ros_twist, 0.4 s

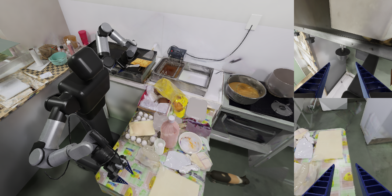R 486 -376 251, 79 -7 -61, -9 -100 0, 51. L -73 443 238, -60 -10 -79, 80 0 -61, 64. Camera 661 -565 1108, -26 64 -72, 93 38 0

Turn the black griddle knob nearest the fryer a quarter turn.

right_twist: {linear: {x: 0.000, y: 0.000, z: 0.000}, angular: {x: 0.00, y: 0.00, z: 0.00}}
right_gripper: {position: 0.050}
left_twist: {linear: {x: -0.039, y: -0.006, z: -0.056}, angular: {x: 0.00, y: 0.09, z: 0.01}}
left_gripper: {position: 0.064}
